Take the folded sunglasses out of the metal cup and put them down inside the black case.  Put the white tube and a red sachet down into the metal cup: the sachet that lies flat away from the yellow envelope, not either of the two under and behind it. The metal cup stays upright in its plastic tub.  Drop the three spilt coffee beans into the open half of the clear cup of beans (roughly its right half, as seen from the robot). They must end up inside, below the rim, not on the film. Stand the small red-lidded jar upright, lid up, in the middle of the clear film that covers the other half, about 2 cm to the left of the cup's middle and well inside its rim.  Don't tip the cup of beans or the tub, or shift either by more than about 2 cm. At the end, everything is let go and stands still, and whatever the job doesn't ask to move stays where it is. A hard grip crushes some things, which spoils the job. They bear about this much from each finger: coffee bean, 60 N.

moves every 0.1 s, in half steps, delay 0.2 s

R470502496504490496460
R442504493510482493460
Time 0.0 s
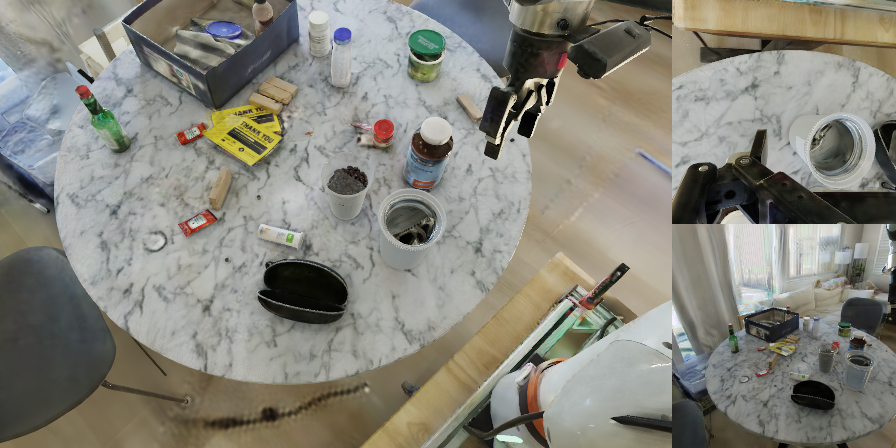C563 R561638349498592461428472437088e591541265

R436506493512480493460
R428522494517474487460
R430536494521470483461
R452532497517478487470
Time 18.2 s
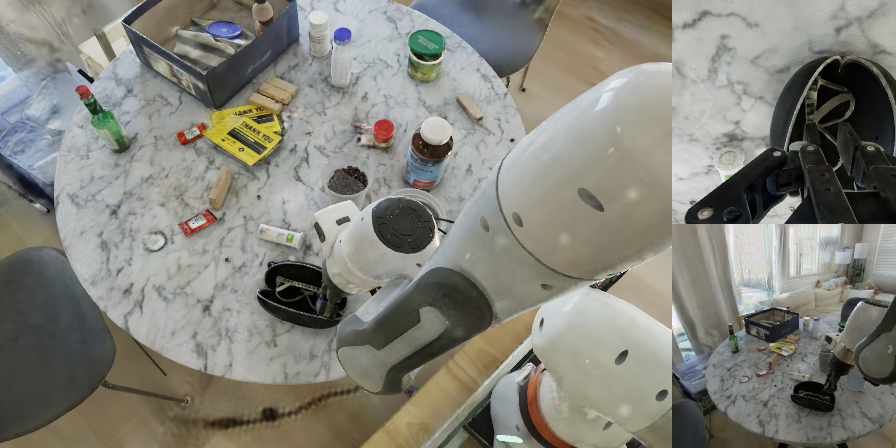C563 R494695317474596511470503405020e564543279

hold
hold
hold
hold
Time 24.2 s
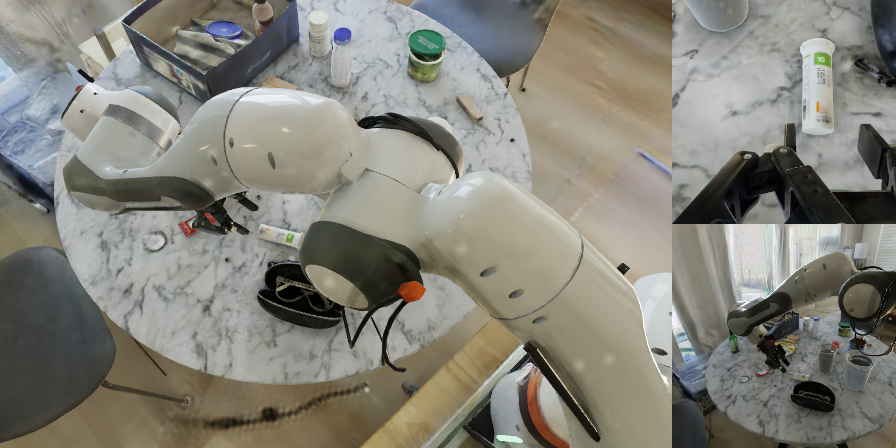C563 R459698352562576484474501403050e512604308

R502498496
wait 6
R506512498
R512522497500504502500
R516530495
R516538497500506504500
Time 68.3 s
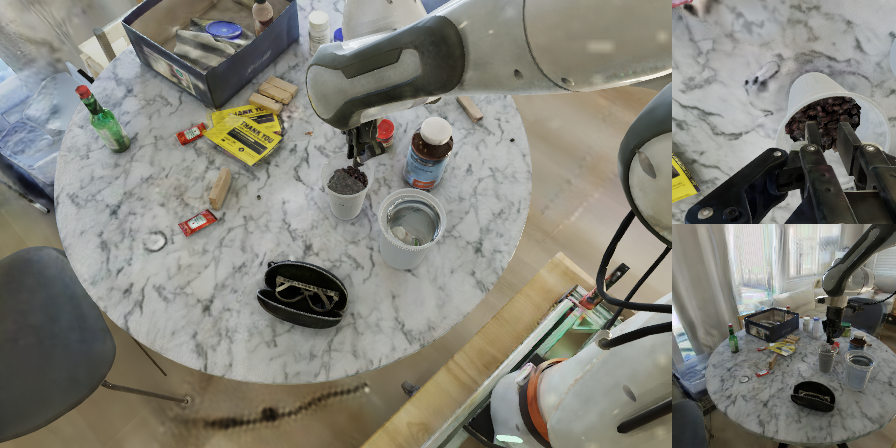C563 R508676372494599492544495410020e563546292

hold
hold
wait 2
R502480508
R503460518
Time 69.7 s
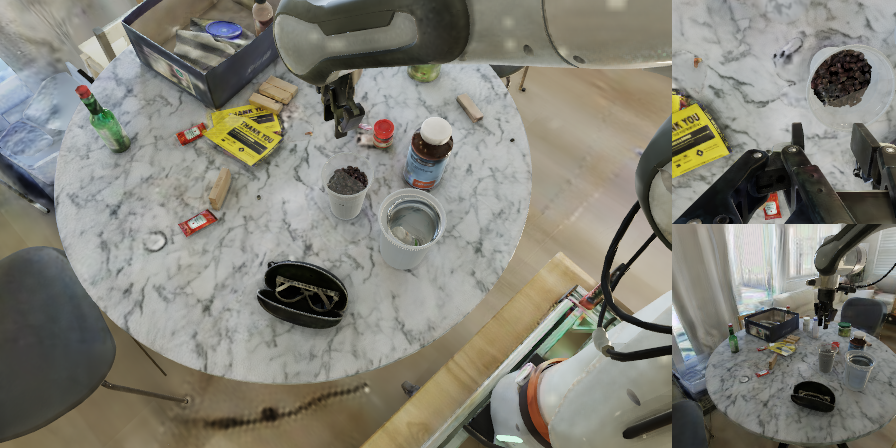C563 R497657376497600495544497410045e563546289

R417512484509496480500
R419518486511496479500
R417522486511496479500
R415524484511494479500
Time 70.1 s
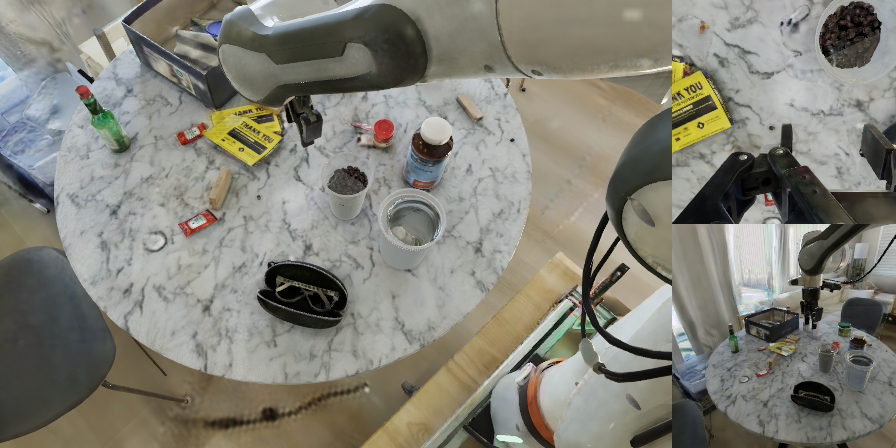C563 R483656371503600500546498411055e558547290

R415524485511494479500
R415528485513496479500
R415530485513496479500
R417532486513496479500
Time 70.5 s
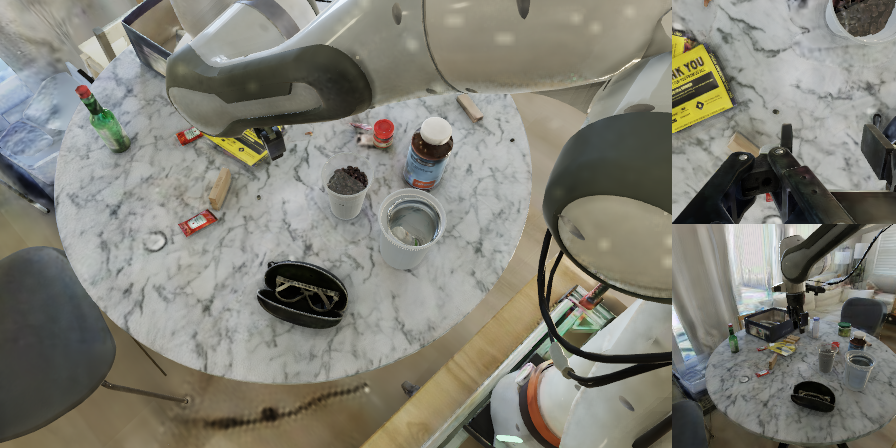C563 R470659367511599504547498412055e550551293

R415536485513494479500
R415538487515494479500
R415538487515496479500
R415542487515496479500
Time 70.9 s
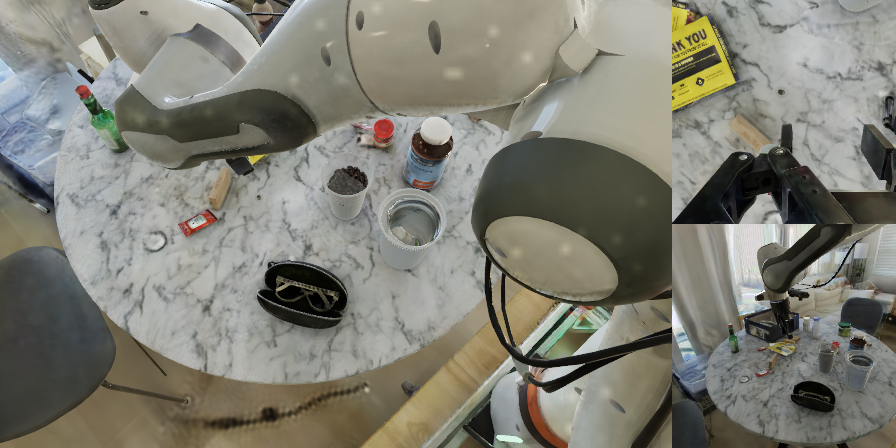C563 R458663363518598509549499413055e540557295

R415544487515496479500
R416546490515496479500
R416550490515496481500
R416554490515496481500
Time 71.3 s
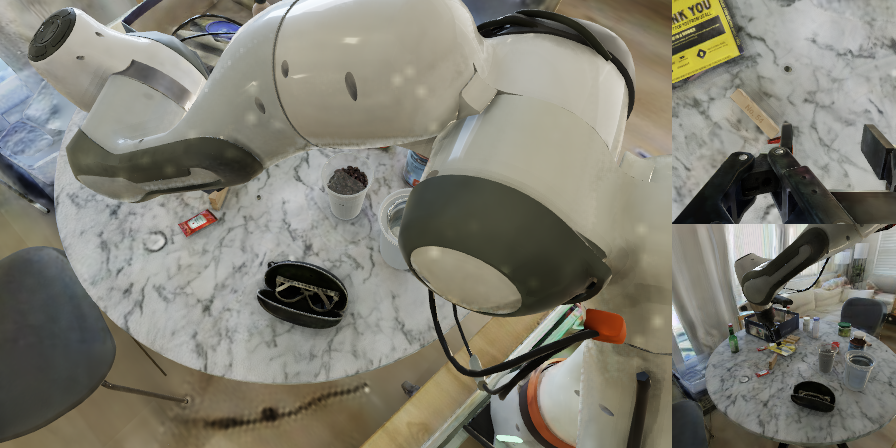C563 R446669358526596513550498414055e529566296

R418554492515496481500
R420558494515496483500
R420562494515496483500
R432556498515496485500
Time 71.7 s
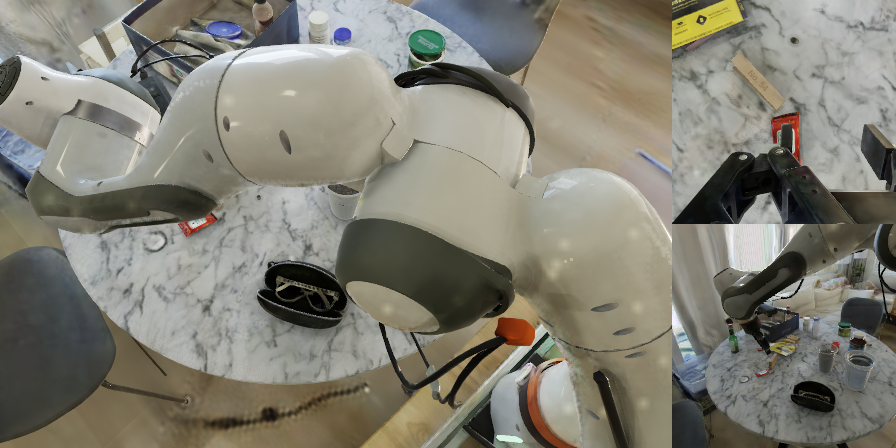C563 R435677354532593517551498414055e518578296

R438564501515496487500
R446566505515496489500
R458552508515496491500
R471550513514496493500
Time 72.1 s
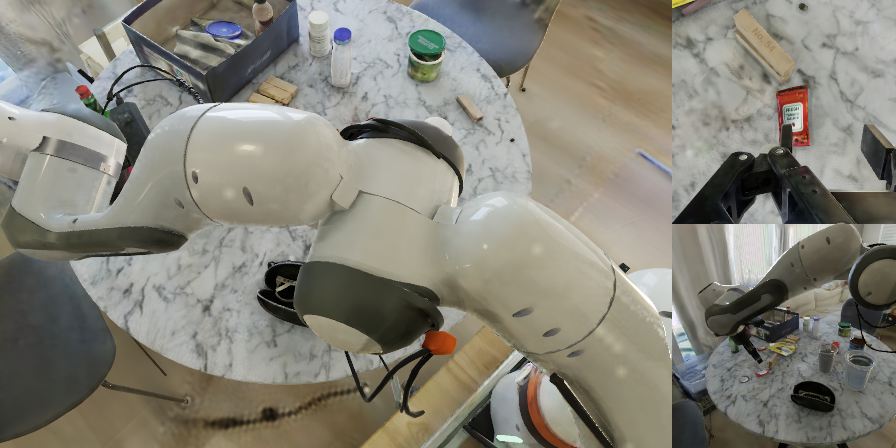C563 R427687351537591519552496415055e510594296

R481544513512496495500
R489538513512496495500
R495526512512496495500
R497520512512496495500
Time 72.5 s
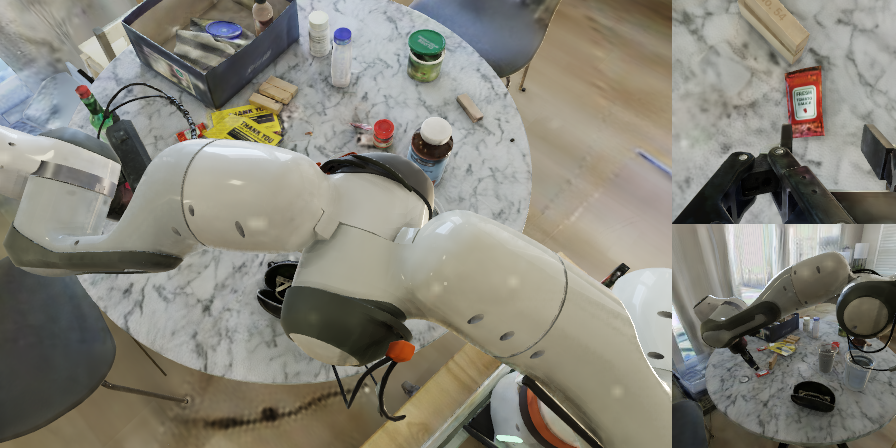C563 R423696352538590520552496415055e506606296

R499516512510496497500
R499514512510496497500
R499514512510496497500
R497516512510496499500
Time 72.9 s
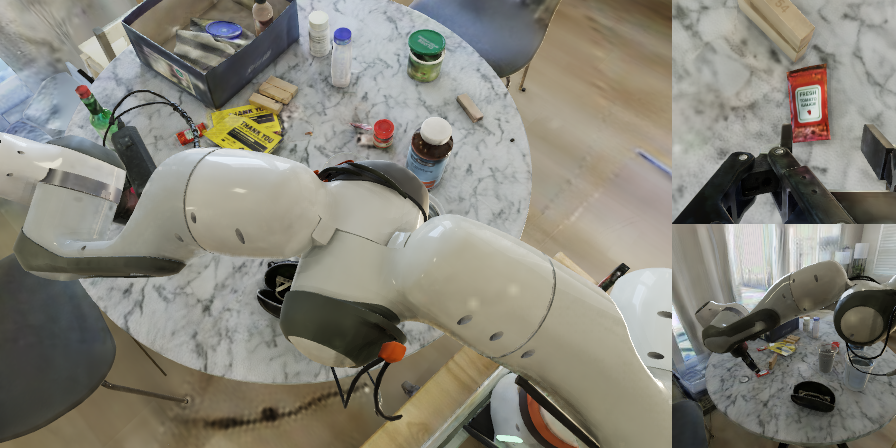C563 R424700352539590520552496415055e505610296

R497518512510496499500
R497516512510496499500
R495512512510496499500
R495506512510496501500
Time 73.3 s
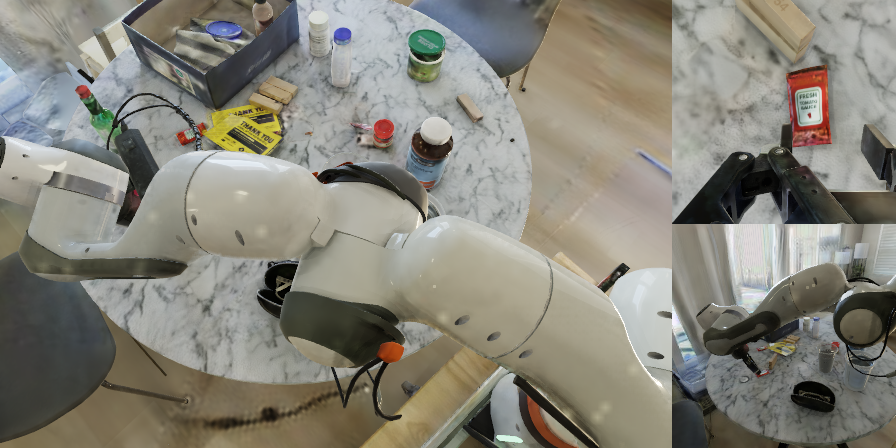C563 R425702352540589520552496415055e505611296

R493502512510496501500
R493500510510496501500
R495500510510496499500
R498500508508496498500
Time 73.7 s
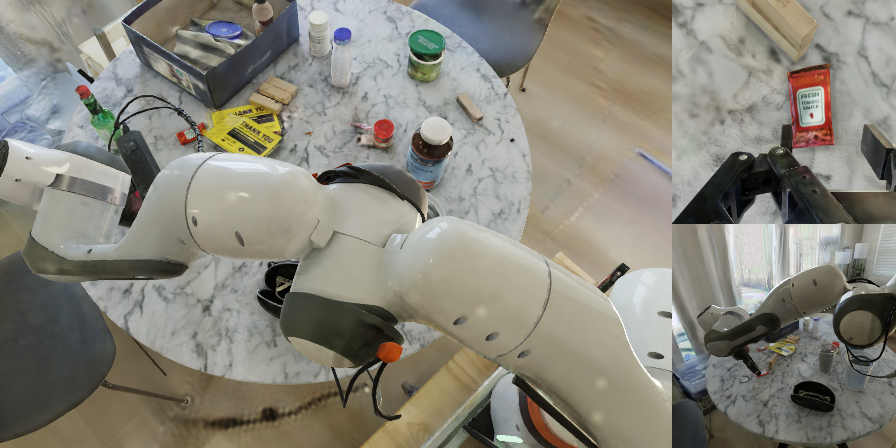C563 R424703353540589520552496415055e505611296

R498502502508496498500
hold
hold
hold
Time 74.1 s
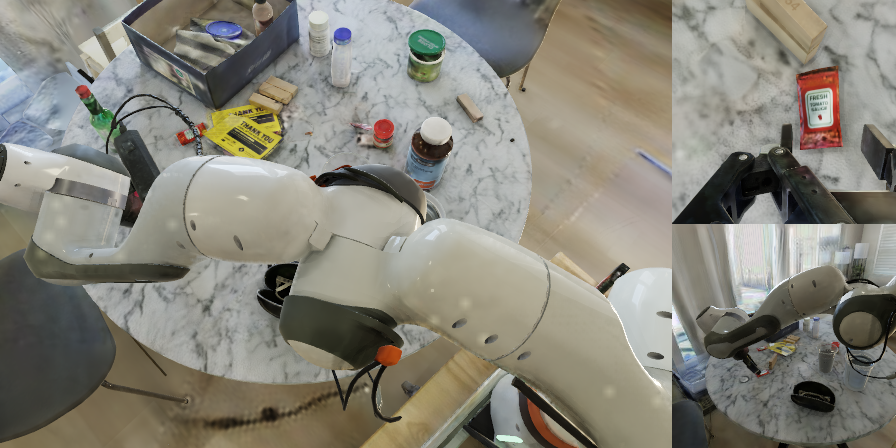C563 R424703354540589524553499415055e505611296

R504496500
R504496502
R504496502
R502496500
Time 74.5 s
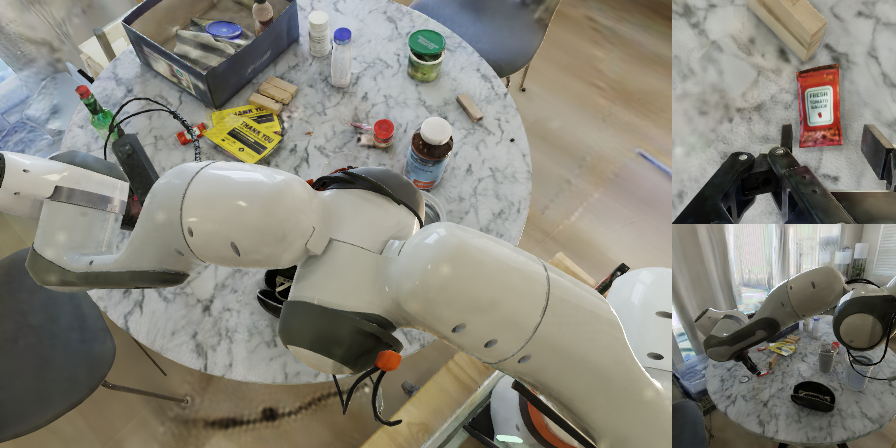C563 R424703354540588526554500416055e504611295

R502496498
R502496498
R502496498
hold
hold
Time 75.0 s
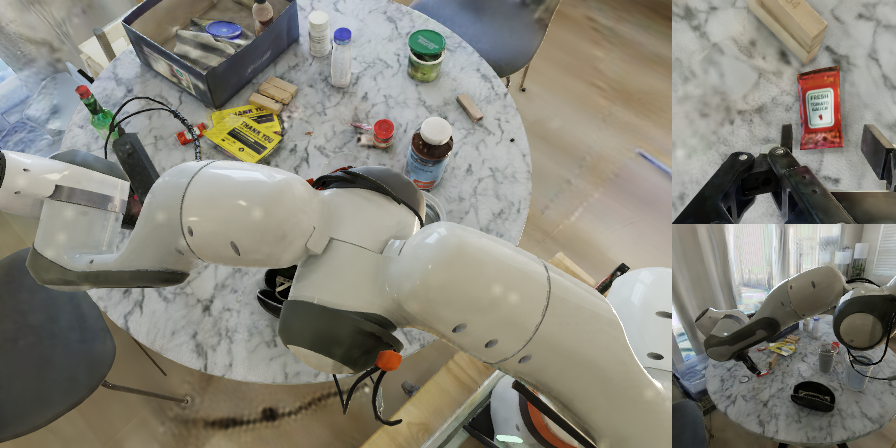C563 R424703354540588526554500416055e505611295

hold
hold
hold
hold
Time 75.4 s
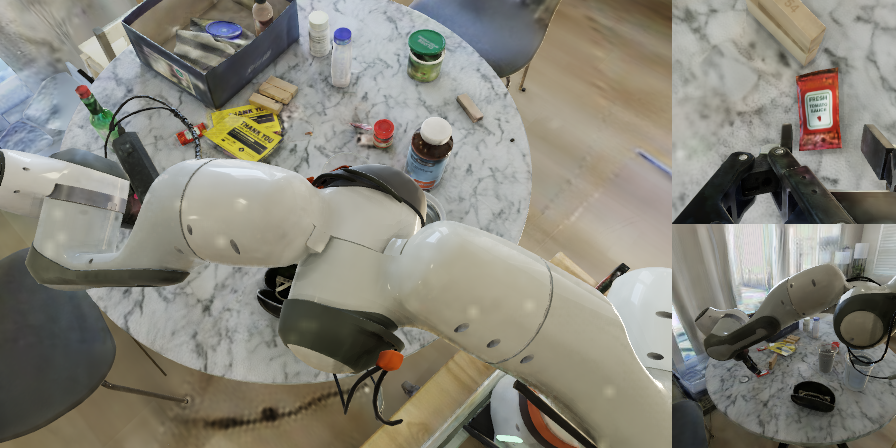C563 R424703354540588526554500416055e505610295

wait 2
R500514498498496500500
R502526500496490500500
R506532502498490500500
R508532506498492500500
R510524507498494498500
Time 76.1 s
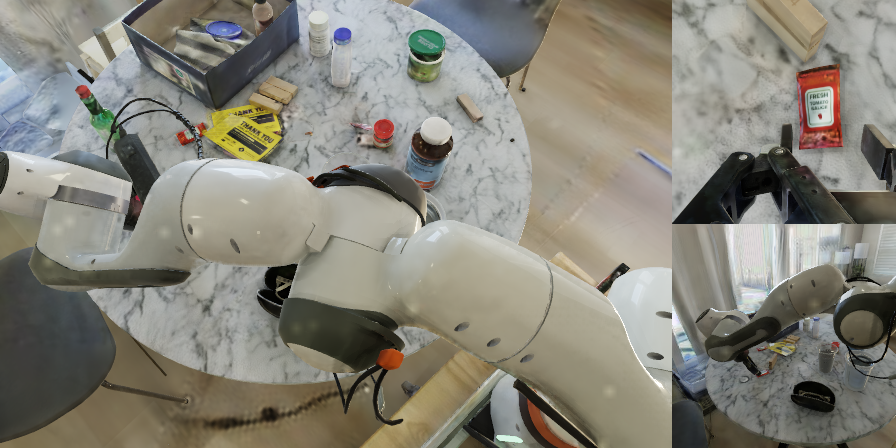C563 R424705354539588526555500416055e505610295

R510516509
R506514508
R504516506
R502514506
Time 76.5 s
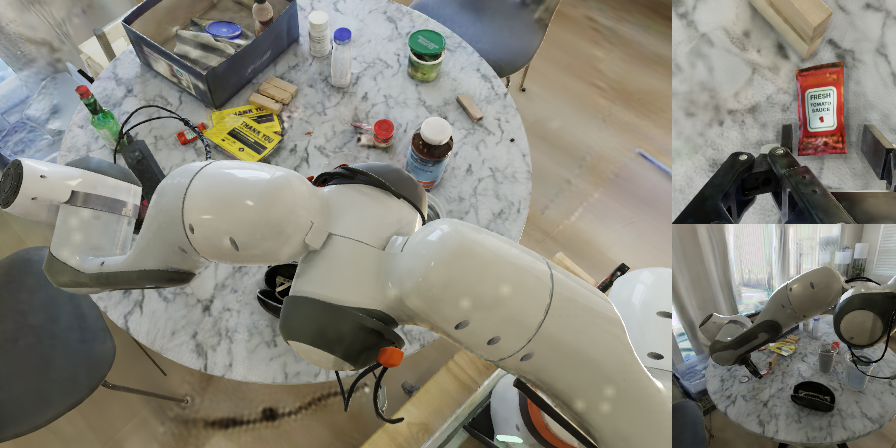C563 R425709354539589525555500417055e505610296

R500516506
R500518506
R498522506
R498524506
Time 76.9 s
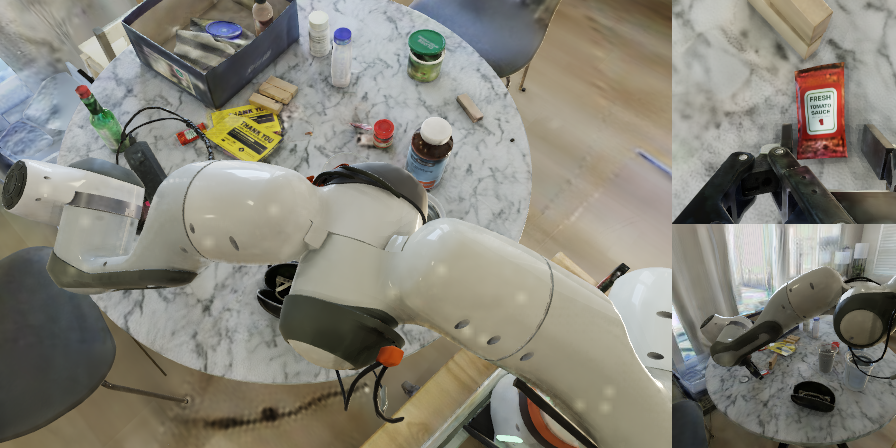C563 R426710354539589525555499417055e505610296

R498524506500494498460
R498524506500494498460
R500526504500496498460
R502526504500496498460e498518502
R502528504500496498467
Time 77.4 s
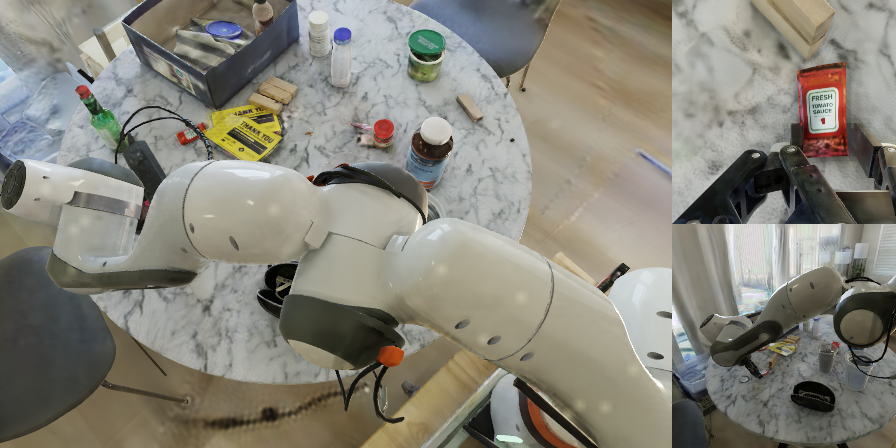C563 R425709354539589526556500417037e505610296

R502528504500496498469
R502528504500496498469
R502528504500496498469
R502528504
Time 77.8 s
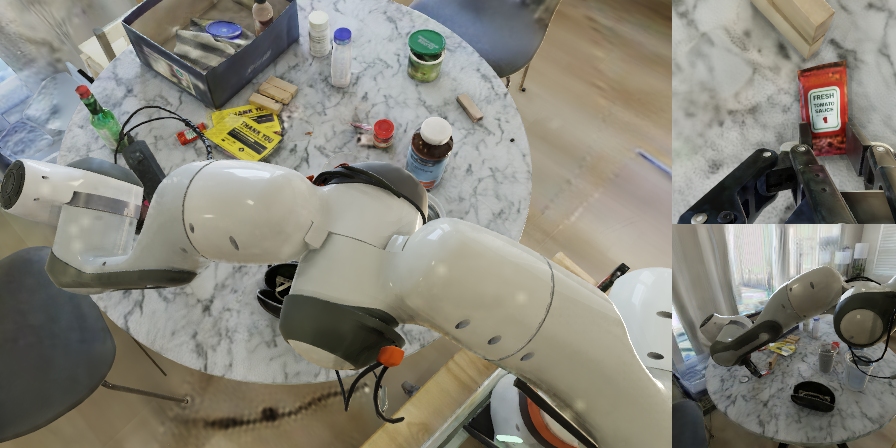C563 R425709354538589526556500417030e505610296

R502528504
R502528504
R502528504
R502528504
R502528504
R502528504
R502528504
R502528504
R502528504
R502528504
R502528504
R498516498
R492504494
R487488485
R481472479
R475454473
R476438471
R482422469
R488414467
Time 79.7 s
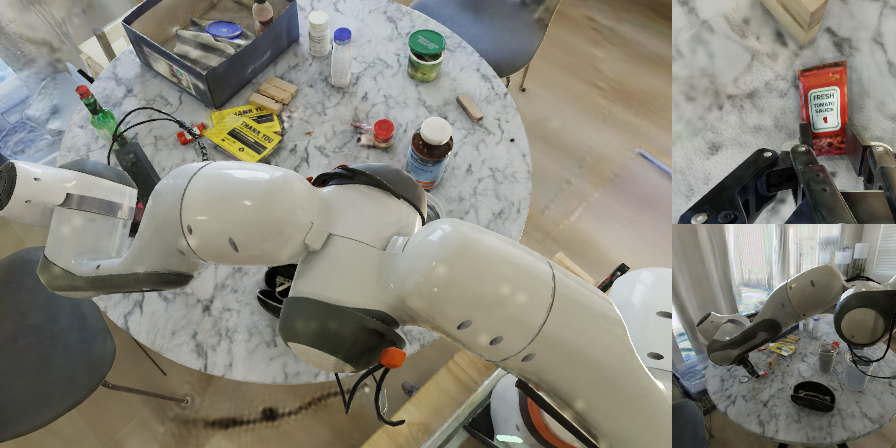C563 R423707351537589526557500418030e505609295

R515412473500502500490
R525434481
R555434483498504506490
R583434482495508514490
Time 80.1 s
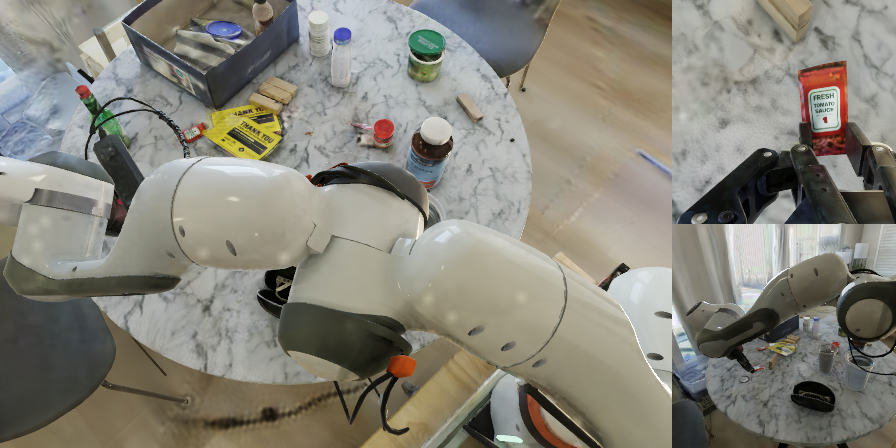C563 R420695348536589526557501418030e506603293

R613426482493510520490
R633428477491512520490
R636466467488510507490
R657510452484510501490
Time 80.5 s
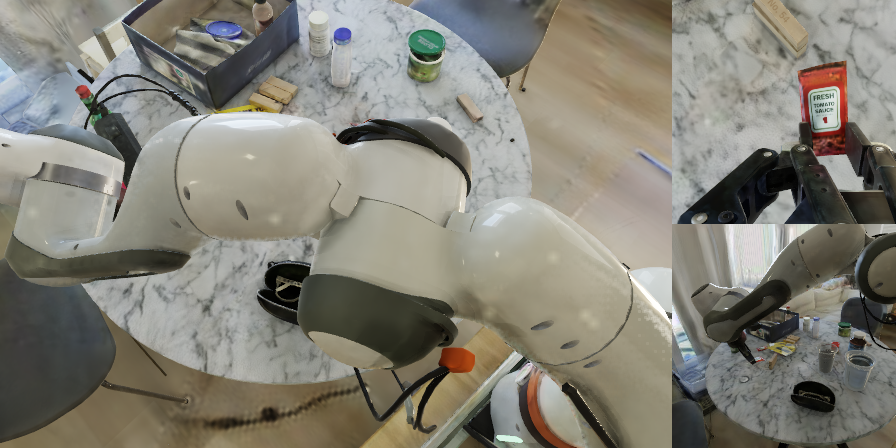C563 R422681349525593527555509417030e513585292

R647528452486510503490
R596514469490508507490
R585478480491510516490
R581458486491512522490
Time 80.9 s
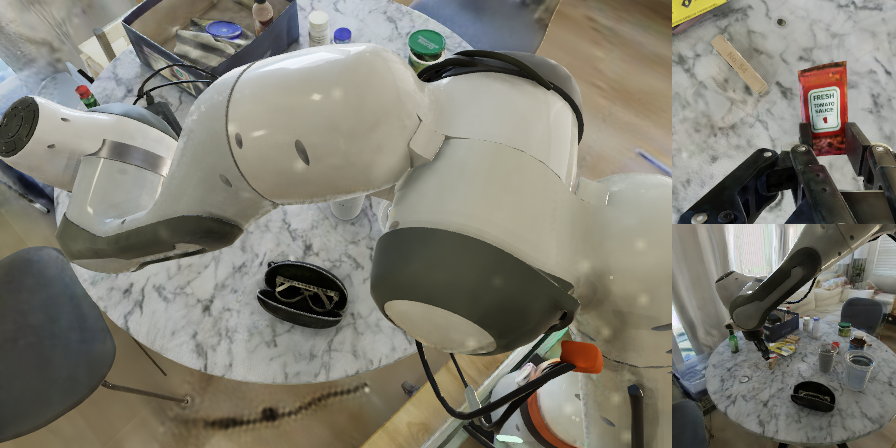C563 R439679346524595521552506415030e526567291

R587448489491514526490
R571458492493510520490
R575458492493510522490
R575460492491508524490
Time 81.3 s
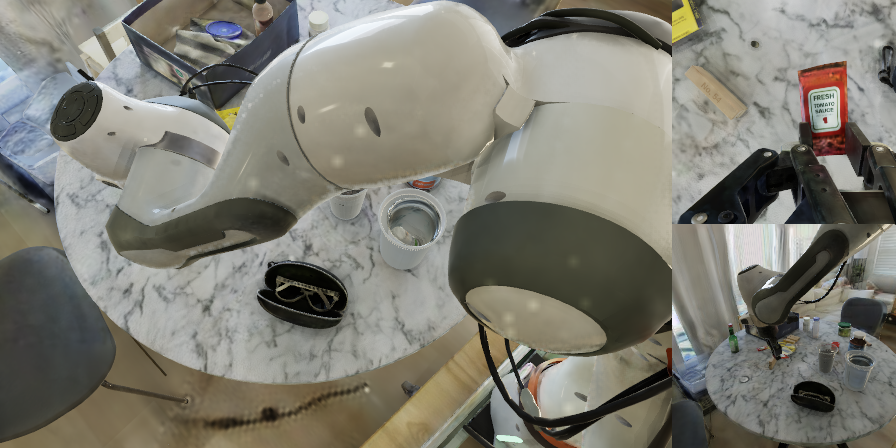C563 R451675344517597517547508412030e537557289

R583458492489510525490
R564464499491506520490
R568460502491506522490
R568458500491506524490
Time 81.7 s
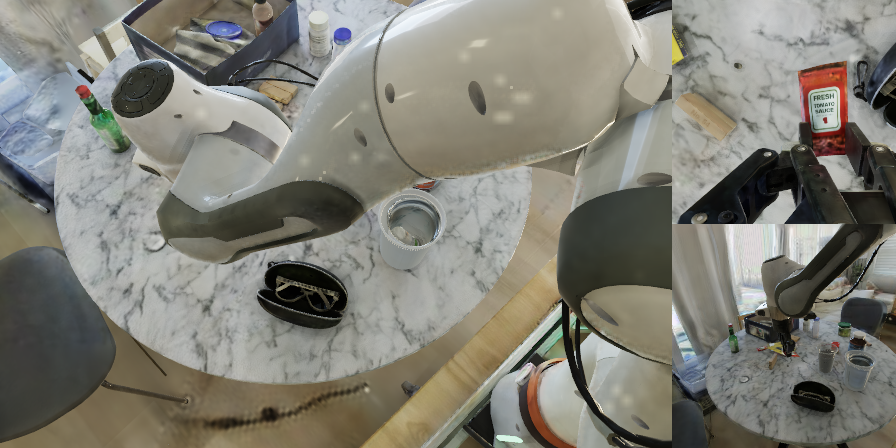C563 R461671342508599513541509409030e549549285

R578456500489506527490
R562462505491504522490
R568460508493506522490
R570458508491506524490
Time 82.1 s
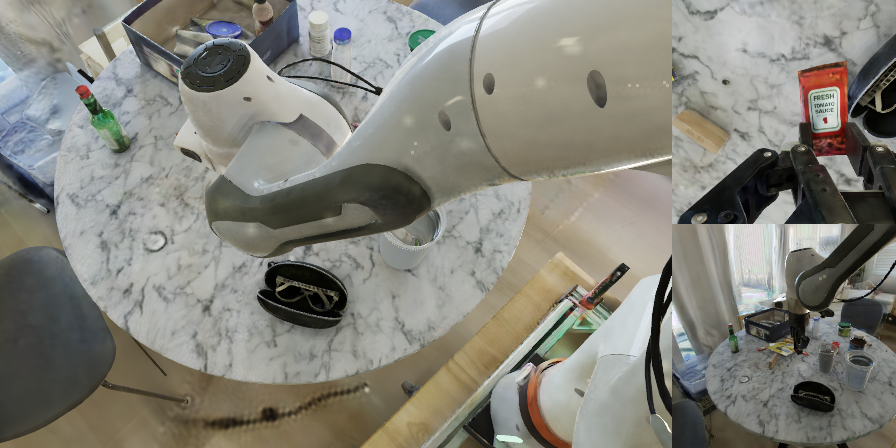C563 R472667341499600508536508407030e560544280

R576458506491506526490
R584456508491508528490
R588454509491508528490
R580456506491506526490
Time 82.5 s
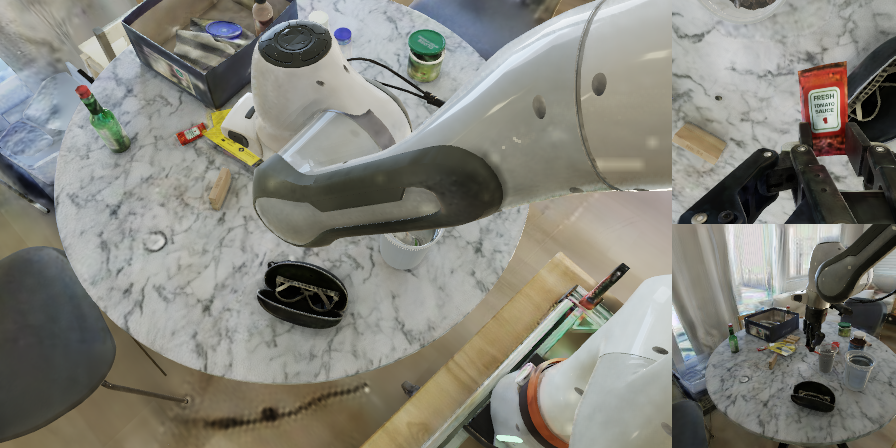C563 R483664341490599504530507405030e572542274

R580456506491506526490
R580458506491506526490
R566462507493504524490
R570464508493504522490
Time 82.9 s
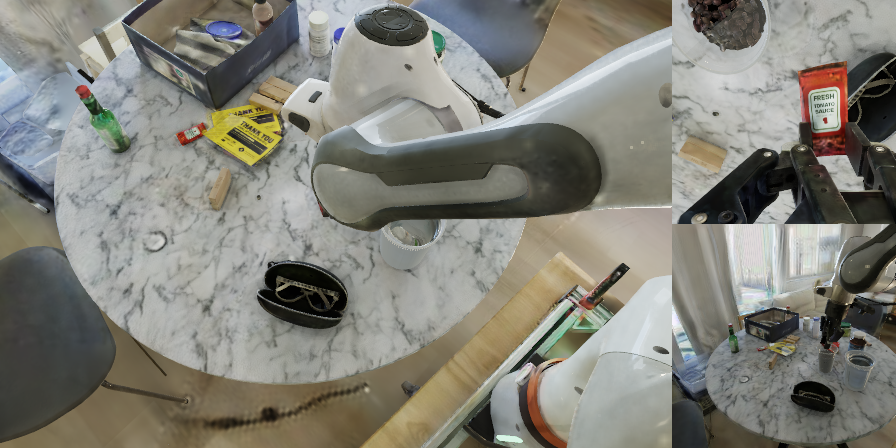C563 R497660340480598499525505403030e584541267

R574464508491504522490
R556468507493502520490
R562470507491502520490
R568474506491500520490
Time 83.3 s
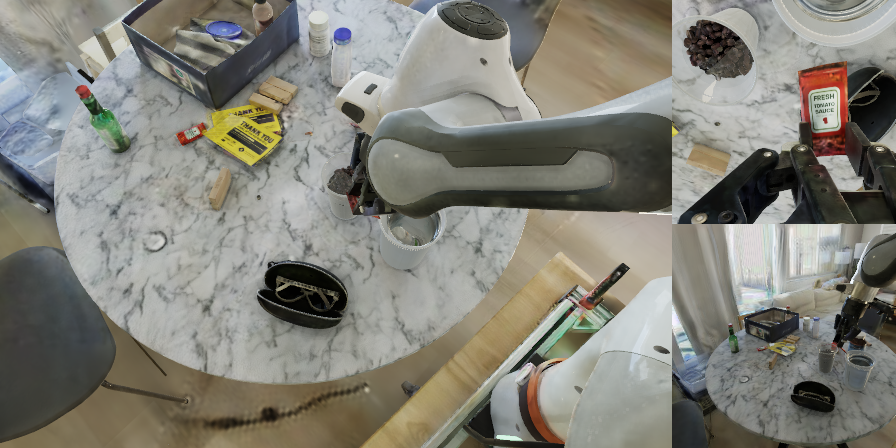C563 R508659340472596497520503402030e595542262

R574486508491500518490
R576494510491500518490
R561512511493500514490
R547526513495498512490
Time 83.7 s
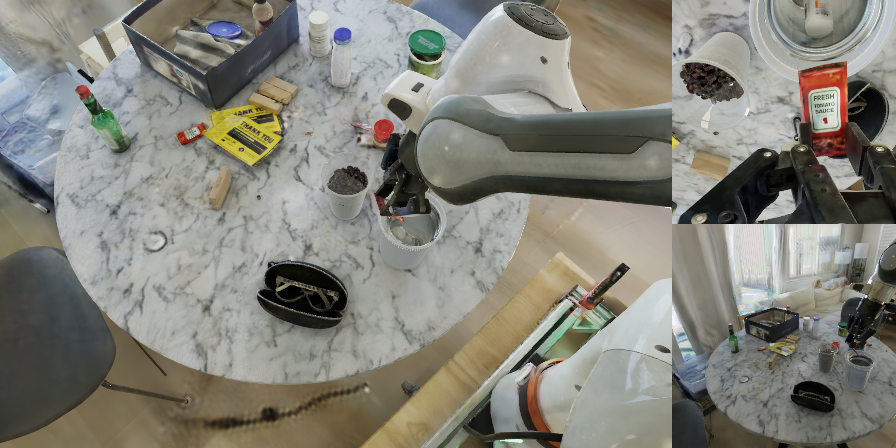C563 R519659339466594495518501402030e602544257

R531536516498498508490
R519544523502498508490
R514546531504498506490
R512550535
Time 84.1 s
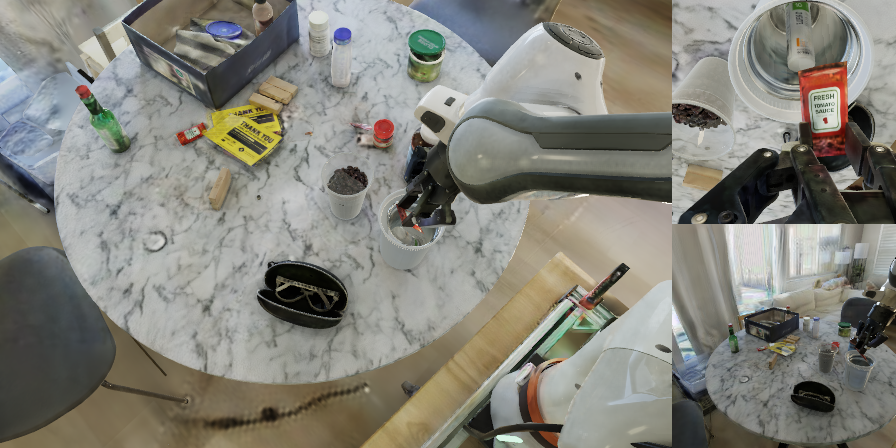C563 R527665337463593492517498402030e605545256

R508550536
R506546538
R502532540
R502528540
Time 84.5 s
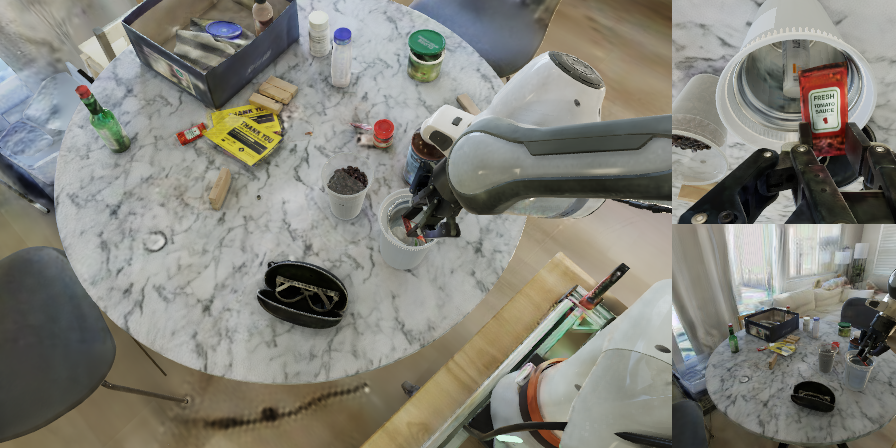C563 R530674337462592492517499402030e603544260

R502522542
R504520540
R502516540
R502514540e462492538
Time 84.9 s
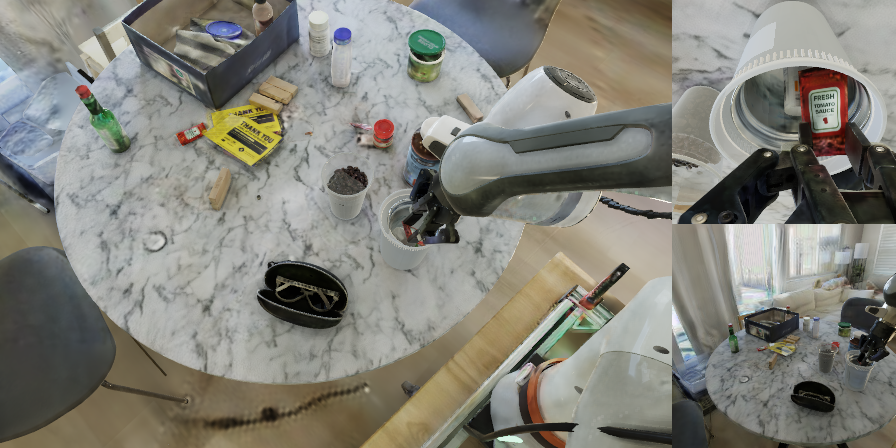C563 R531679337462592492518498402030e601543265

R502512540
R502514540
R502514540
R500512540
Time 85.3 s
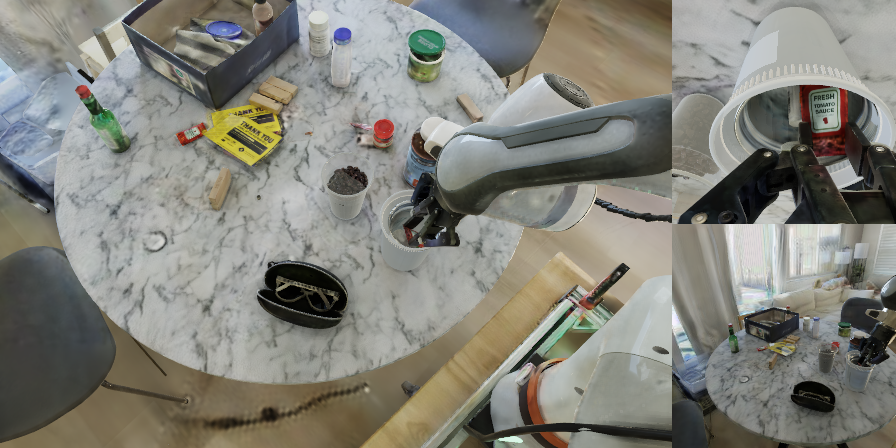C563 R532682337461592491517498402030e598543268

R500506542
R498500542
R498496542
R496494544
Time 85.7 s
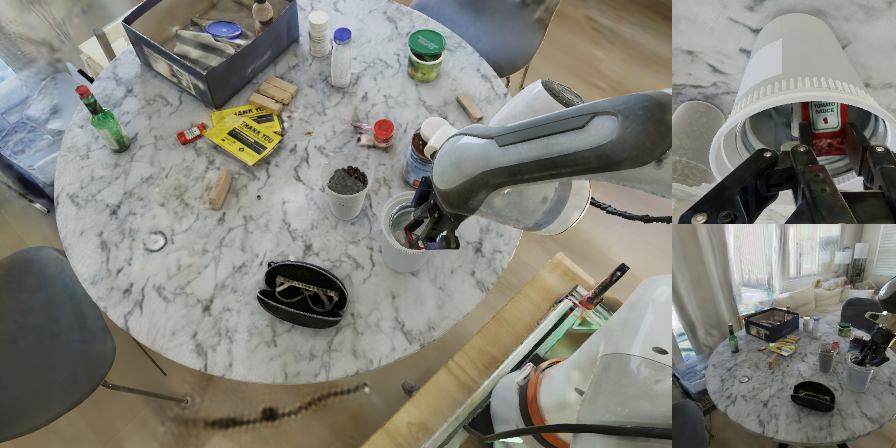C563 R532684336462592491518498402030e596542270

R496492544
R496494540
R496494532
R497498518
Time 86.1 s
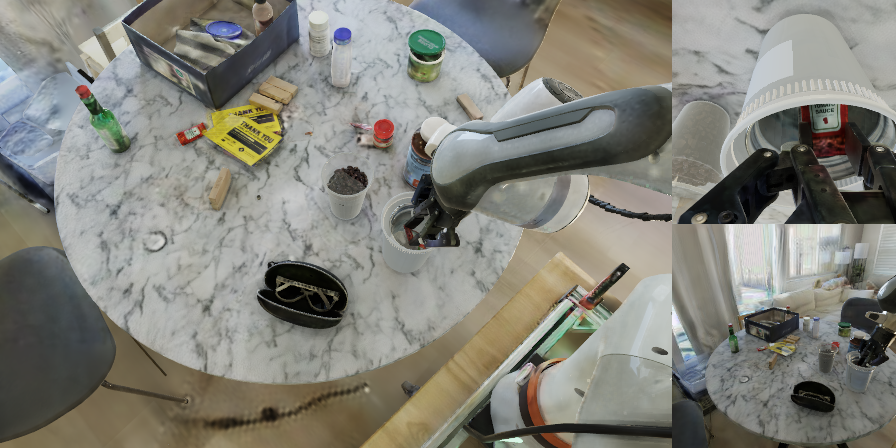C563 R532684339461592492518499402030e596542271

R498500506
hold
R500498494
R500498494
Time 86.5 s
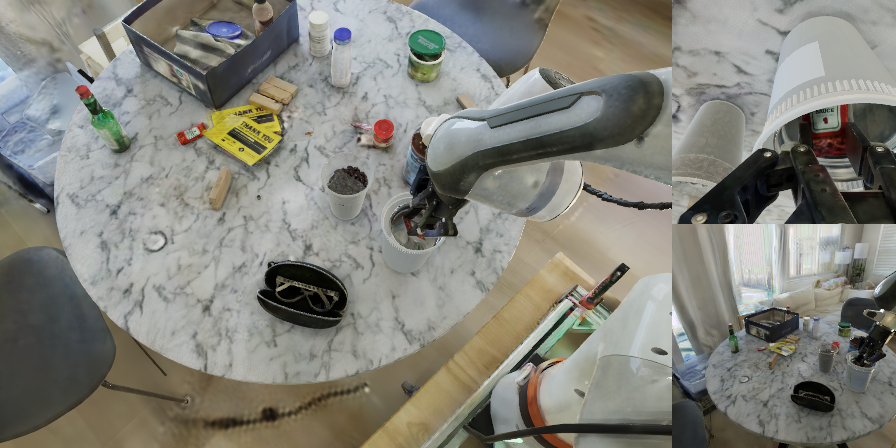C563 R532684343462592493518501402030e593542273

R500496494
R500496494
R500496494
R500496494
R500496496
R500496496
R500496498
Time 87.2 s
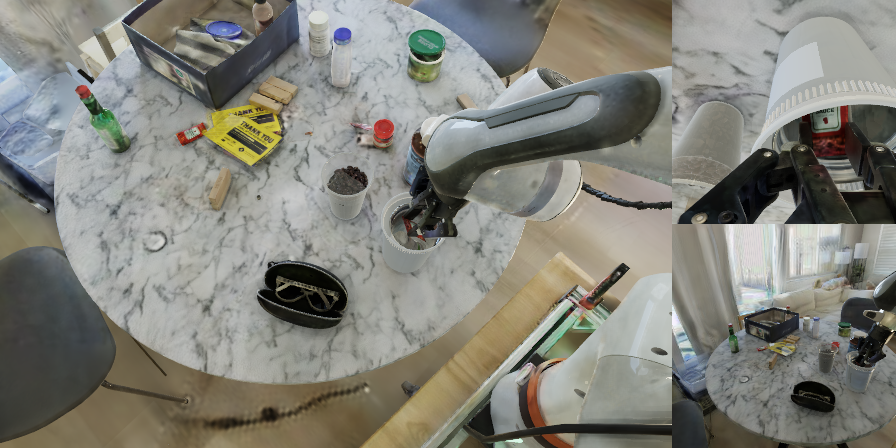C563 R532684342462592493518500402030e593542273

R500496498
hold
hold
hold
hold
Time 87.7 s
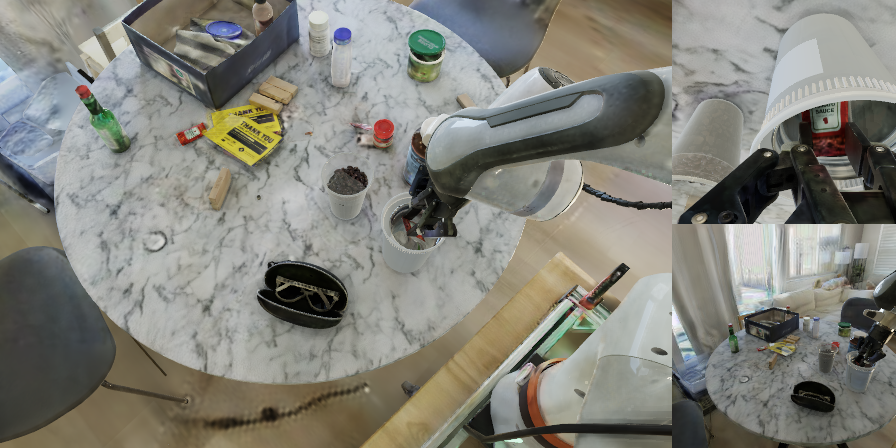C563 R531683342461592493518500402030e594542273

hold
hold
hold
hold
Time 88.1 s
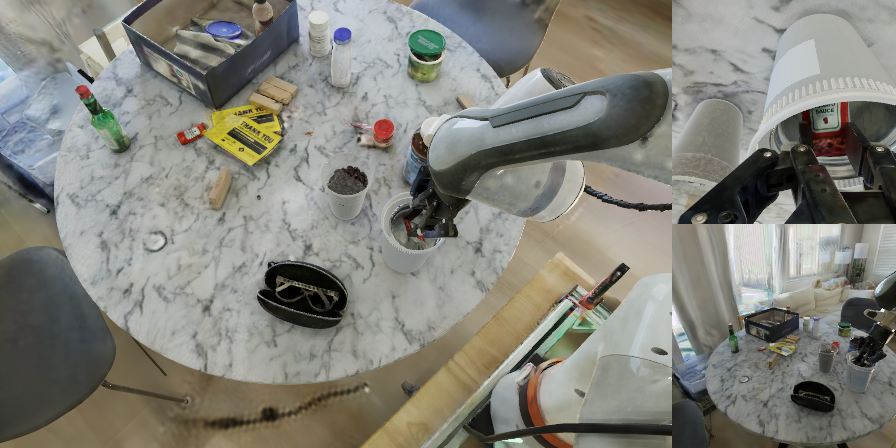C563 R532683342461592493518500402030e594542273

R500500500500500500514
R500500500500500500510
R500500500500500500510
hold
hold
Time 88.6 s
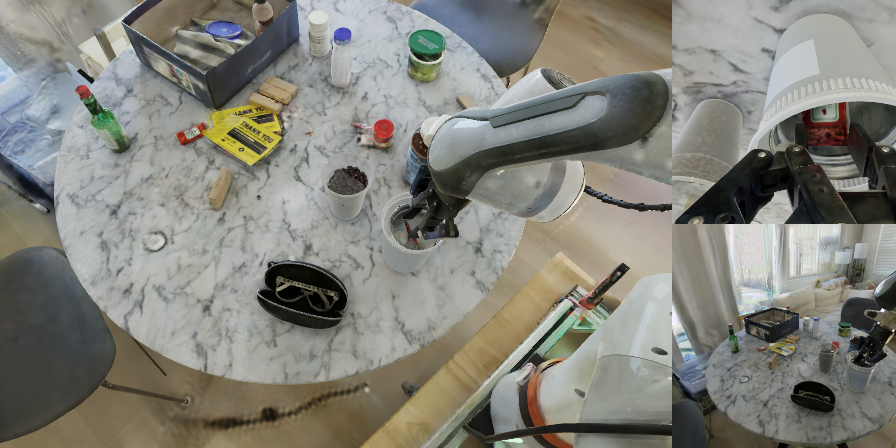C563 R532683342461592493518500402038e594542273

hold
hold
hold
hold
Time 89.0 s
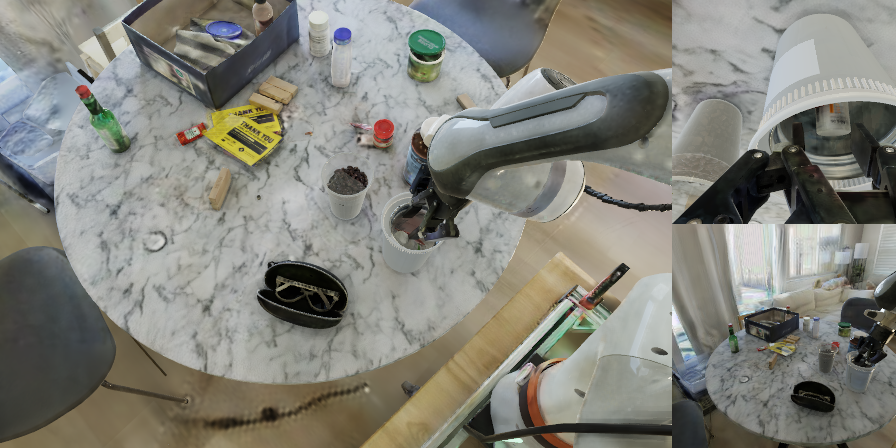C563 R532683342461592493518500402040e594542272

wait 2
R498486500
R494474500
R488456499
R484444497
R480434497
R478428497
R490424507498506498492
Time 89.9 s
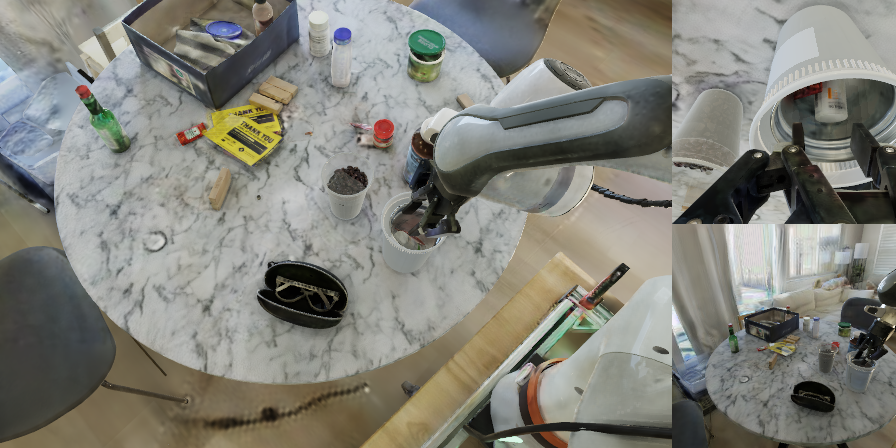C563 R531678342461592492519500402040e597543268

R499420518496510496492
R524436539492518492494
R545452556491526489500
R543474550491524489500
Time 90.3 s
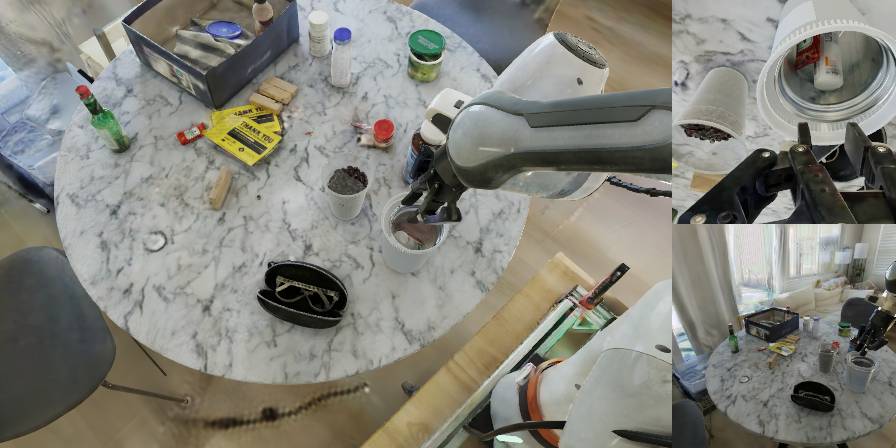C563 R530668342460592493518500402032e602544260

R549490557489528485500
R553500561487532483500
R551506561485530483500
R557512567485534481500
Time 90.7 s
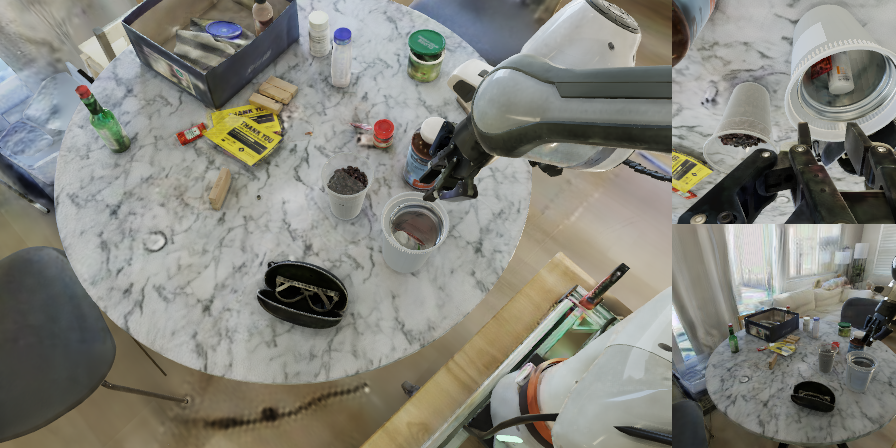C563 R537663349462592495505497400032e602544257

R560518573483538481500
R551518563485532481500
R553522567483536481500
R556524571483540479500
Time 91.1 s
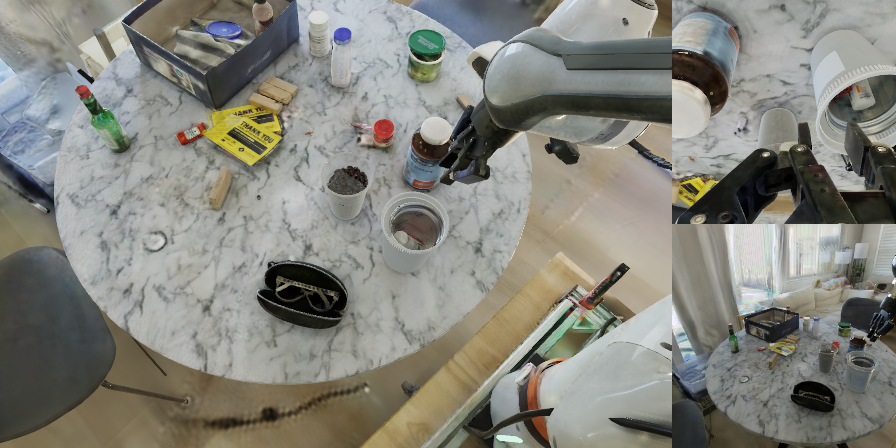C563 R545662357466594496489492401032e598543260

R545522558485532483500
R549524563485536481500
R555526567485540481500
R562530573485548479500
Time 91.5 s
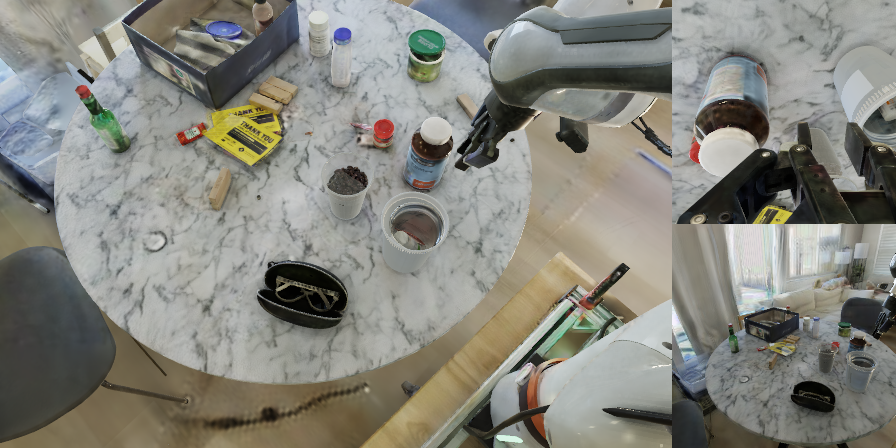C563 R553664365470595497471488405032e593542266

R566532580485550479500
R568536582485552477500
R568540584485552477500
R568542584487552477500
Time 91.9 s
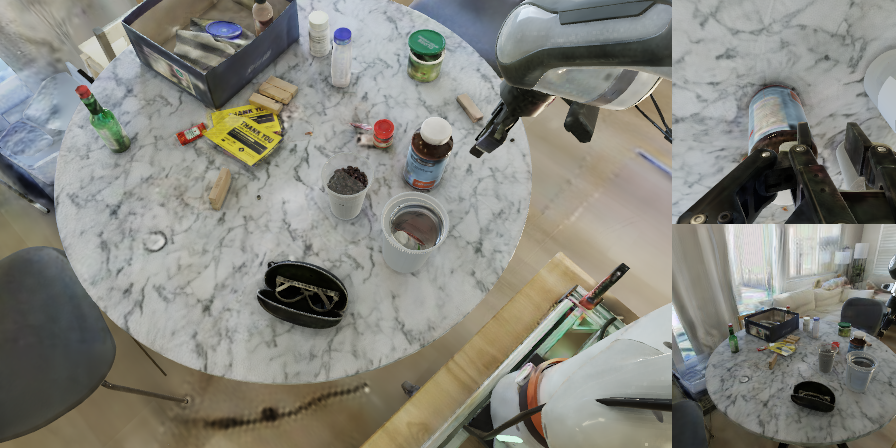C563 R562666373475597498450486415032e589541272

R566546586489552477500
R566550586489552477500
R565552590491552478500
R546544573495540482500
